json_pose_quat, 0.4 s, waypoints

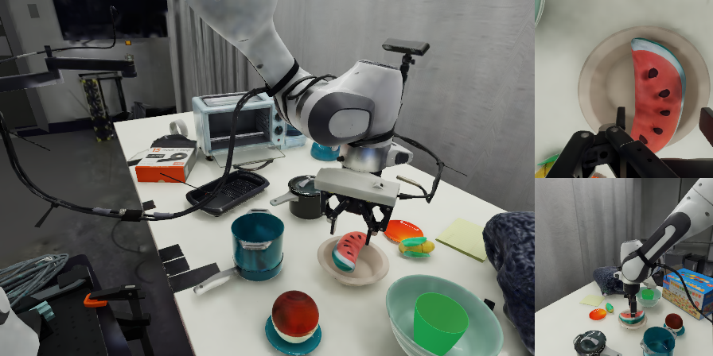R 636 -35 92, -3 -1 -100, -59 81 1, 70. Camera 237 -435 519, 40 78 -47, 89 -45 0
{"arm": {"position": [0.636, -0.035, 0.092], "rotation": [0.014, 0.308, -0.951, 0.001], "gripper": 0.070}}

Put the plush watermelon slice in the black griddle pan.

{"arm": {"position": [0.633, -0.033, 0.050], "rotation": [0.003, 0.292, -0.956, 0.003]}}
